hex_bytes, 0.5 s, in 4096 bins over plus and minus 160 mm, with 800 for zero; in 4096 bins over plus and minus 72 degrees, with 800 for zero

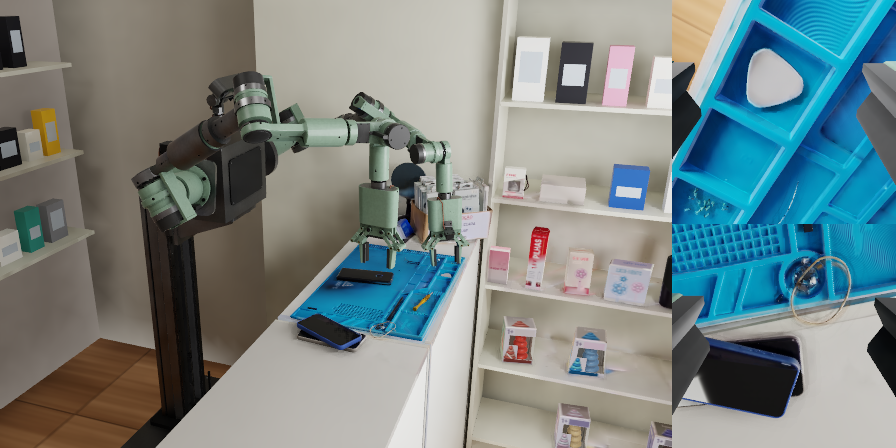R 103 634 1463, 1 100 -1, 85 -1 -52, 60. L 323 754 1742, 6 100 -8, -99 5 -14, 60. Camera 804, 0 34 94, 100 0 0

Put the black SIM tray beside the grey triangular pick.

8008008008008008002DC699A688117CD7AD5AD2C5
